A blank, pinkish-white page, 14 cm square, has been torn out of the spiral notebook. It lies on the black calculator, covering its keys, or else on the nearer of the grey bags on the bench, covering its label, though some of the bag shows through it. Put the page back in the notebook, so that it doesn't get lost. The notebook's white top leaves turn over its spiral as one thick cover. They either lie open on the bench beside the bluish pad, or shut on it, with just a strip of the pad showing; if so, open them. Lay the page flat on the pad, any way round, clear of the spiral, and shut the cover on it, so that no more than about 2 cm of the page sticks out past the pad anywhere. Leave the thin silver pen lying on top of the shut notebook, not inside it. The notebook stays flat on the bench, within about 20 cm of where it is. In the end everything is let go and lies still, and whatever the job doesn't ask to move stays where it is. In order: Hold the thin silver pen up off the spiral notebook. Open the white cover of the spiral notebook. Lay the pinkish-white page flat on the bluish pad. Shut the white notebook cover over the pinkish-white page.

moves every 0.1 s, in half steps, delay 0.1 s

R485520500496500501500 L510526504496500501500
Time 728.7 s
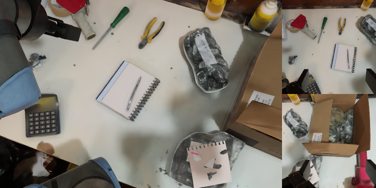C569 R603650289516587546593502464087 L454651345517587546594500465088

R469542497491498504500 L522554506493500503500
R442576495483498505500 L537594511487500505495
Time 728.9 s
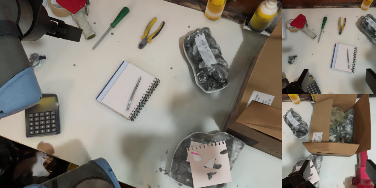C569 R600655288514589543594502465087 L456657346516589543594500465088

R431594493479498506500 L545612515483500507495
R418608494477496507500 L552628516481500507492
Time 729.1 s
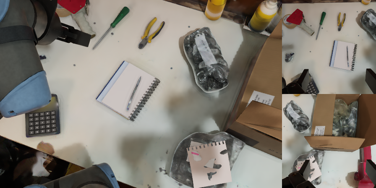C569 R593664288512592536594501465087 L460668347514591538594500465083

R418610494477496507500 L552630516481500507500
R414614495475496508500 L552632516481498506494
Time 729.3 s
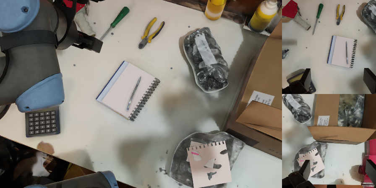C569 R585674287510595530594501467087 L465680349512594533594500465079

R416616495475498508500 L552630518481498506500
R419618498473496508500 L554630517481500507494
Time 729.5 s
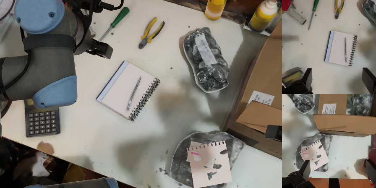C569 R577685287507597522595501467087 L470692351510596527594500466076

R422618499475496508500 L553632515481500507500
R425622502479496506500 L552632516480500508493
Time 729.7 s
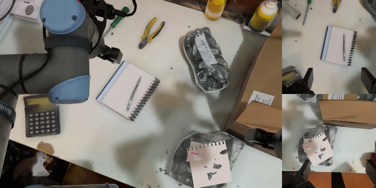C569 R572693287505599516595500468087 L474701352508597522594500465073

R428624503484496504500 L552632516480498508500
R434626507488496503500 L552632518481500507493
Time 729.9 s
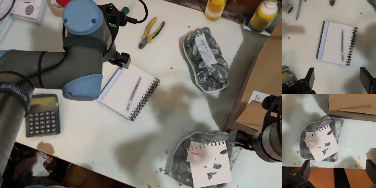C569 R564707287503599510595500470087 L480716354505599514594500466069

R438628507488494503500 L553632515481500507500
R445624509488496503500 L549632515479500506493
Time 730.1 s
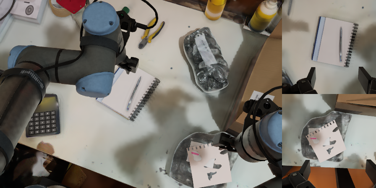C569 R560716288502600507596500471087 L483726355504599510594500466065

R447620508489496504500 L545632515478500509500
R458596508491498504500 L535624512485500506493
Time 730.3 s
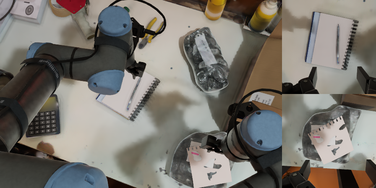C569 R554729289501600503596500473087 L489741356500600501594500466062

R467576504493496503500 L528616510494500502500
R484538502 L515608505500500500491
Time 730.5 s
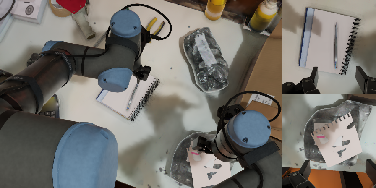C569 R551735290500600501596500474087 L491751357500600500594500466058

R494516500 L507610502500500500494
L502592499498500501492
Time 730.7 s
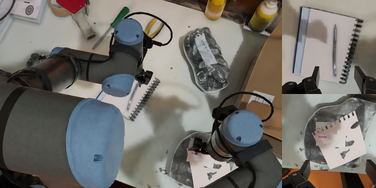C569 R551736290500600500597500474087 L491761357500600500594500465052

L502574499
L502538499
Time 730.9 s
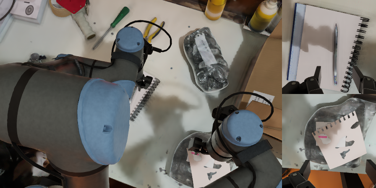C569 R551736290500600500597500474087 L491766357500600499594500466049

L500516500
hold
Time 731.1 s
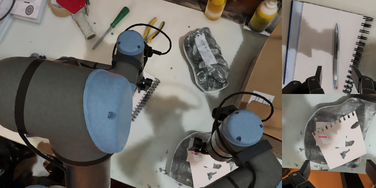C569 R551736290500600500597500474087 L491768357500600499594500466049

hold
L503512501502500499483
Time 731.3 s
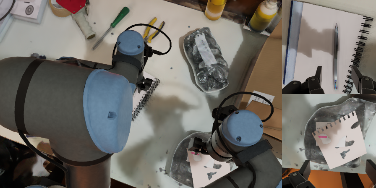C569 R551736290500600500597500474087 L492768357500600500594500466048

L503524503502500499483
L505538502500500500475
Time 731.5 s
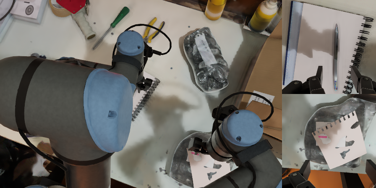C569 R551736290500600500597500474087 L492770358500600500594500466032

L505540502498500501490
L503540503500500500491
